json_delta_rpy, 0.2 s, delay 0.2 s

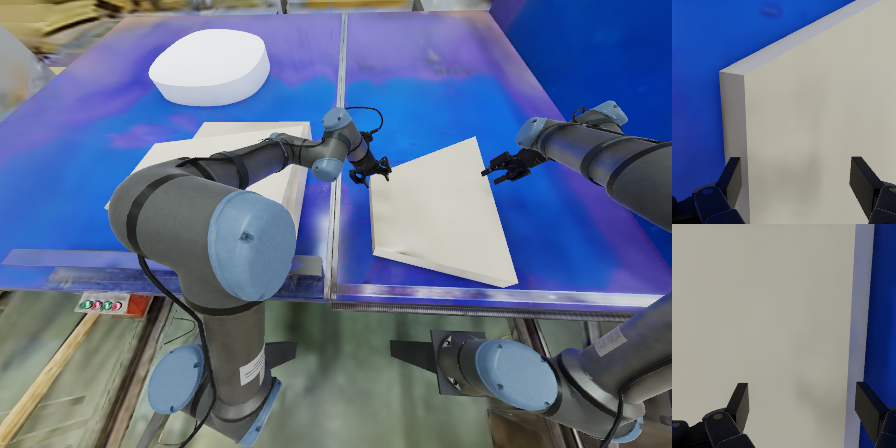R 592 -569 104, 5 50 -87, -11 -86 -50, 74. L 585 -147 108, -1 -50 -87, -3 -87 50, 74. Camera 70 1 749, 47 2 -88, -1 -100 -3

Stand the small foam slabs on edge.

{"right": {"position": {"x": 0.8, "y": 0.5, "z": -8.5}, "rotation": {"roll": 0.3, "pitch": -0.4, "yaw": 0.0}}, "left": {"position": {"x": -0.8, "y": -0.4, "z": -9.5}, "rotation": {"roll": 0.0, "pitch": 0.3, "yaw": 0.1}}}
